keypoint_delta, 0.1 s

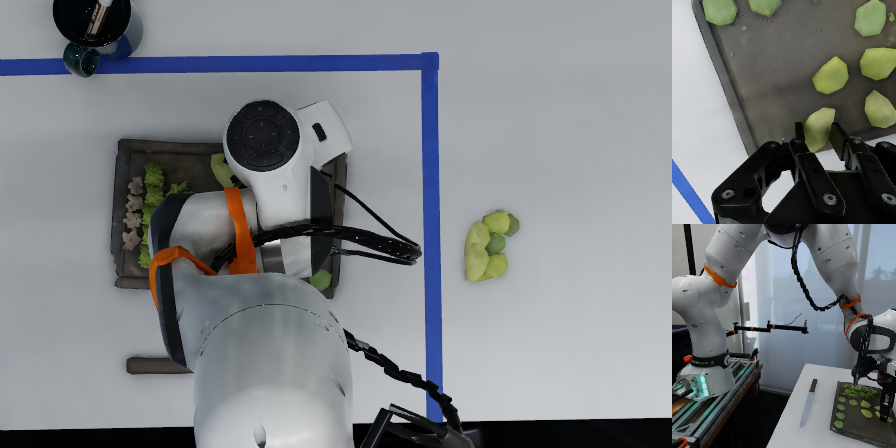R -72 1067 138, -2 100 2, -95 -3 30, 34. Camera 1117, 0 100 7, 100 0 0

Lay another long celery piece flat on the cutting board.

R478508508475498508538501483
